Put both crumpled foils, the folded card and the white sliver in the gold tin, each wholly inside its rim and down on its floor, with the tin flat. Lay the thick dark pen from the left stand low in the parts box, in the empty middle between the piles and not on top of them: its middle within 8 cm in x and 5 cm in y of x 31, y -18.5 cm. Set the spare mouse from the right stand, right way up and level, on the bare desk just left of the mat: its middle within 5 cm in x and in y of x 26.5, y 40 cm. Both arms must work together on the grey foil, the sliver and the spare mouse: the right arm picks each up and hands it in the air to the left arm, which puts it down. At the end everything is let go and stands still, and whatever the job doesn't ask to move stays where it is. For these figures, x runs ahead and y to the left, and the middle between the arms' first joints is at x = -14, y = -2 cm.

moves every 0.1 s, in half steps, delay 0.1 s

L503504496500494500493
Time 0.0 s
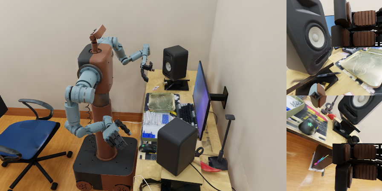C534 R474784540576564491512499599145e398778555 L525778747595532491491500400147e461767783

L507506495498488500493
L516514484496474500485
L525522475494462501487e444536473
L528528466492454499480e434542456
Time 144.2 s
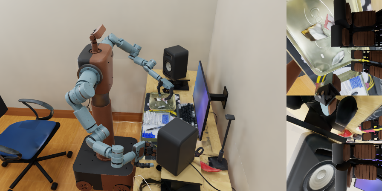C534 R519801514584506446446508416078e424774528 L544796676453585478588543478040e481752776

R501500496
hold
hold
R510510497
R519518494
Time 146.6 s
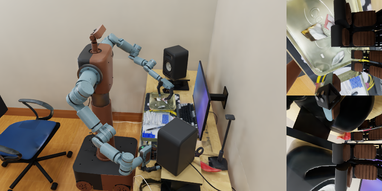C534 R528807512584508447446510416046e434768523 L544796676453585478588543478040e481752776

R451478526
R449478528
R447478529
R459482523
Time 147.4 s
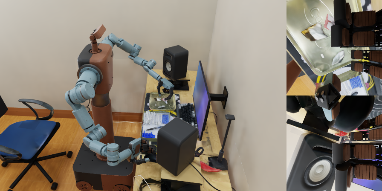C534 R513800520584507447446510416046e418777532 L544796676453585478588543478040e481752776

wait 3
R491494509 L494490497501504496500
R484486520 L485478494503508492500
R473470542 L472456485504514483510
R465458561502496500500 L461438481507520477510
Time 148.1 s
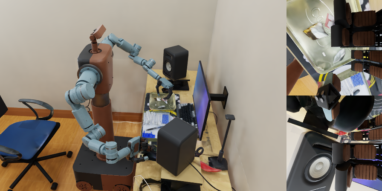C534 R510797523584508446446510416046e416777535 L541793675455588481588540475042e481751777

R473448578502488498500 L455430479509522475511
R485444589502484498500 L455428477507522475508
R490444612503476496500 L455428477507524473511
R492448634505466495500 L455428477509524473509
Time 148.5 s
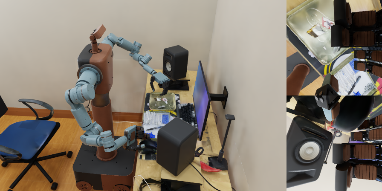C534 R505786541589508455454512412046e413779541 L531778670471595493589524461056e484746779

R495462620505468495500 L457432475507522475510
R496474601503472496500 L456434473507522475507
R496482601504472498500 L460446471507520477509
R497484609505468495500 L466454468505518479506
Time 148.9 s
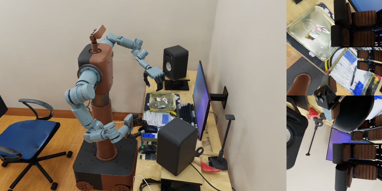C534 R504779565597507477476516404046e418780547 L522765666489599502585510448068e488740779

R498486617505466495500e539496541 L469464460505518479506
R497486623506464497500e544494547 L468470454505518479505
R498484627507462495500 L473486447504516483500
R497484625507464495500 L479498442504514485500
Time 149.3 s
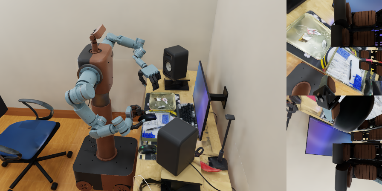C534 R504776591600505503502520402046e426778555 L516758657505600507578500438074e492737772

R496486628506464497500 L482508440504514485500
R496486628506462497500 L482512440504514485500e516490450
R496486615506466497500 L486510451503510490500e515484460
R497488605506470497500 L492506465503508492500
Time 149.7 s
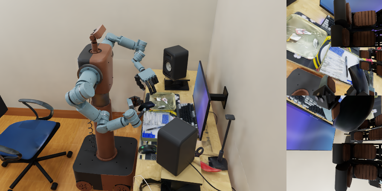C534 R503773618595501530529525407046e435775563 L512760645516598509571495430075e495737763

R497492575504478498500 L496504482
R499494544502486498500 L497500494
R500496520500494500500
R501498506
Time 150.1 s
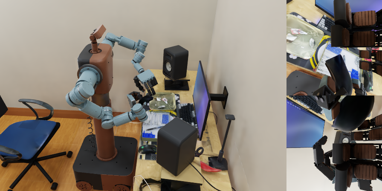C534 R502772631590499543542526413046e442771567 L511760641519598510569494428075e496736759

hold
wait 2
L504508500500508500500
L506518497500514502500
L512534501502518502500
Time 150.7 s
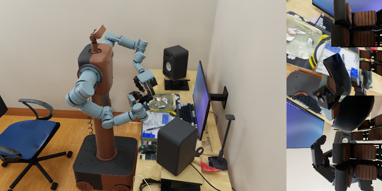C534 R502772632590499543542526413046e443771568 L511761641519598508566494425075e497734760

L512546499504522501500e517444506
L512544503502512502500
L507536505
L504520501500500500464
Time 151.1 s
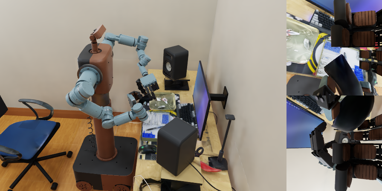C534 R502772632590499543542526413046e443771568 L514769641520598507557495418075e499727761

L505506495502500500464
L503500496500500500494
hold
hold
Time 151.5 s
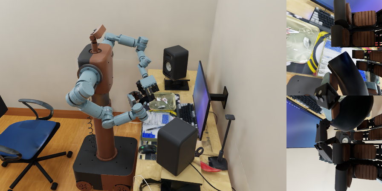C534 R503772632590499543542526413046e443771568 L514772641519598508557495418052e498728761

hold
hold
hold
R500502498500500500530
R501504496500500500530
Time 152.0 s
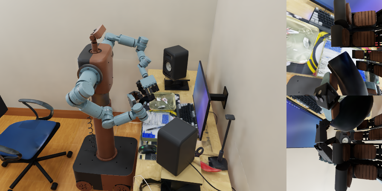C534 R503772632590499543542526413052e443771568 L514771641520598508557495418052e499728761

R501502496500500500512
hold
R489502489
R477504481
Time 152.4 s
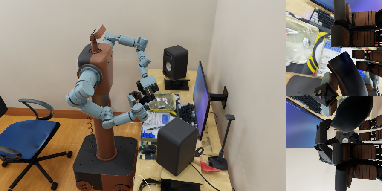C534 R502772631590499543542526413069e442771567 L514771641519598508557495418052e499728761

R457508465
R444510453e448526470
R455510461e458520473
R466510472
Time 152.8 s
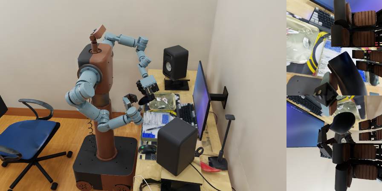C534 R493773623590499543542526413069e435775564 L514771641519598508557495418052e499728761

R484504488
R498500496
hold
hold
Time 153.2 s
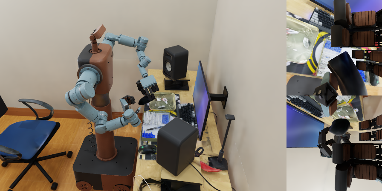C534 R490774621590499543542526413069e432776562 L514771641519598508557495418052e498729762

hold
R499500490 L502500516500494500500
R499498478 L504500530500488500500
R501494460 L504506566498476500500
R501492445 L508506596496466500500
R503492441 L509510620494458503500e428568587
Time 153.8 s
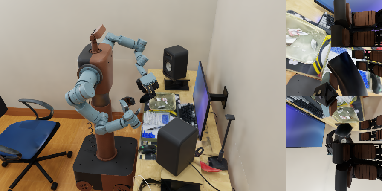C534 R490773615590499544542526413069e433776558 L515771651519598509568494427052e492737770

R503492443 L508510632494454503500e420554586
R503494455e502496451 L511512636496454500500
R502496468e498496454 L508516634496454500500
R500502484 L508518630496454500500
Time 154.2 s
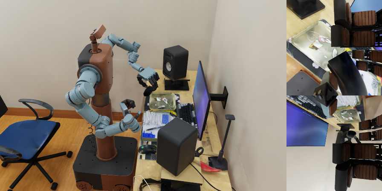C534 R490771605590499543542526413069e434775550 L518773678515598510589492454052e477748787

R501502496 L507522626496458502500
L511528624498460500500
L522524626501462494500
Re496498484 L513540621498464500500
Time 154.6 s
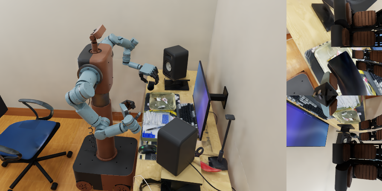C534 R490772603590499543542526413069e434775548 L521777705510599510599491485052e470742799

Re496498482 L515548623500462502500
L515558619498464502500e467490526
L516562613498468500500e474488519
L518566611500470500500
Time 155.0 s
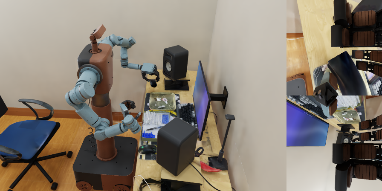C534 R491771603590499543542526413069e433775546 L525788730506599509599492513052e462740805

L517566609500470502500
L514564595500476502500
L512564579500480500500
L506560550500488500500
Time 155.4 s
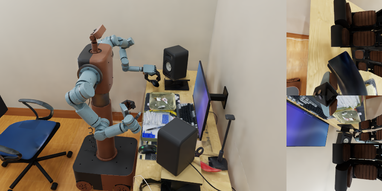C534 R491771603590499543542526413069e433775546 L529801751504600509594493532052e457740807

L501554524
Re497498488 L499544512
Re496498486 L499536510
L500520504
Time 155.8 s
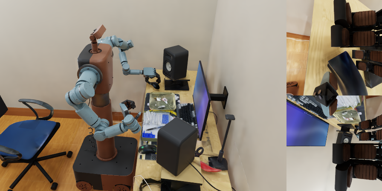C534 R491771603590499543542526413069e433775545 L529812757504600509593493536052e456744806

L500506500
hold
hold
hold
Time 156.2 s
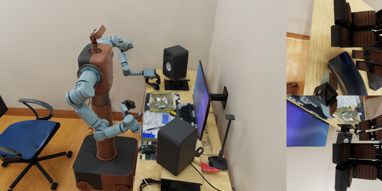C534 R491771603590499543542526413069e433775544 L530814758504600509593493536052e455745805

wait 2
L500502500
L500504500
L500504500
L500504500
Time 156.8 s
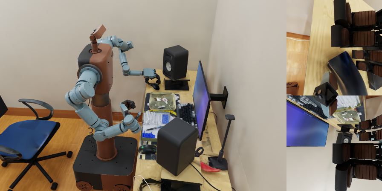C534 R491771603590499543542526413069e433775544 L529814757504600509593493536052e455745805

L500506500
hold
L500500500
hold
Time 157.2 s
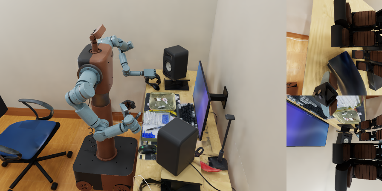C534 R491771603590499543542526413069e433775544 L530814757504600509593493536052e455746805

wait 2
L498498498500500500532
L493494495500500500532
L496494497500500500513
hold
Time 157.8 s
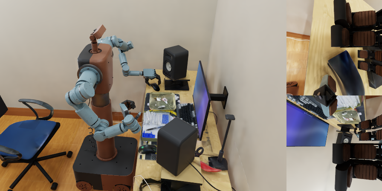C534 R491771603590499543542526413069e433775544 L529814757504600509593493536069e455746805

L500488500
L498476500
L498450500
L498428500
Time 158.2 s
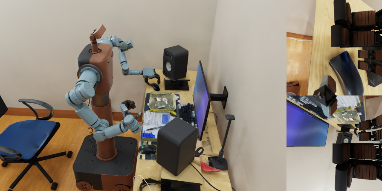C534 R491771603590499543542526413069e433775544 L528811757503600509593494536069e455743806

L498422500
L496422500
L498442502
L500462502
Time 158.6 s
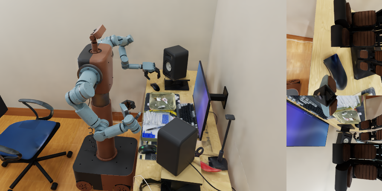C534 R491771603590499543542526413069e433775544 L527795757503600509593494536069e456734811

L500482502
L500494500
hold
hold
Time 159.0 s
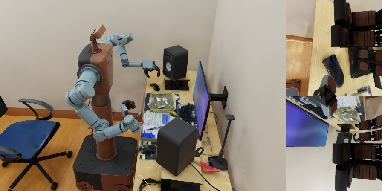C534 R491771603590499543542526413069e433775544 L527792757503600509593494536069e456732812

hold
hold
hold
hold
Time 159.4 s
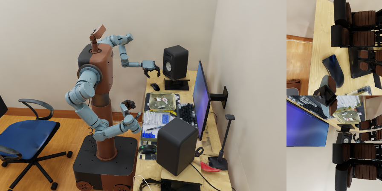C534 R491771603590499543542526413069e433775544 L527792757503600509593494536069e456732812

hold
hold
hold
hold
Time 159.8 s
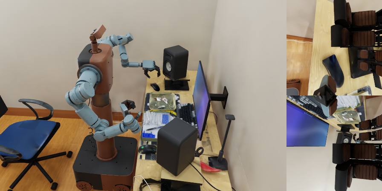C534 R491771603590499543542526413069e433775544 L527792757503600509593494536069e456732812

hold
hold
hold
hold
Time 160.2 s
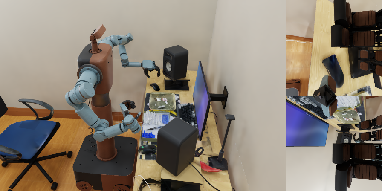C534 R491771603590499543542526413069e433775544 L527792757503600509593494536069e456732812

done
